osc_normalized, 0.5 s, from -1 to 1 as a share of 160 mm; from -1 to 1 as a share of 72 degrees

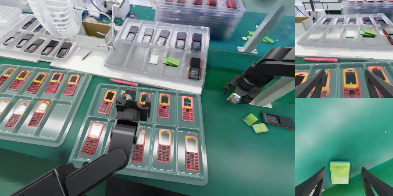R 515 -358 22, 1 0 -100, 73 68 1, 61. L 474 60 109, 95 -16 -26, -17 -99 0, 70. Base. Camera 217 26 529, 50 0 -86, 0 -100 0

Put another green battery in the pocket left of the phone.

[-0.008, -0.019, -0.007, -0.002, 0.002, -0.006, -0.24, 0.000, 0.000, 0.000, 0.000, 0.000, 0.000, -0.40, 0.000, 0.000, 0.000]
